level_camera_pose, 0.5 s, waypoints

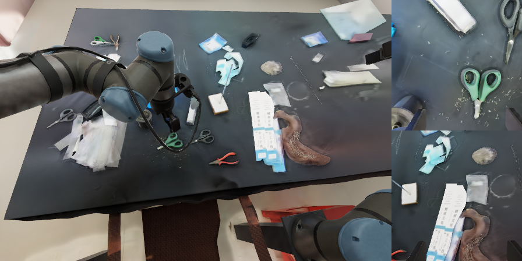R 442 227 324, -9 88 47, 98 1 18, 88. L -64 544 323, 2 100 1, 61 0 -79, 88. Camera 656, 7 88 47, 100 -8 0
R610557331491588547598501518088 L484636331502600501561500421088

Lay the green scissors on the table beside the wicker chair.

L492643327500600500557500418088
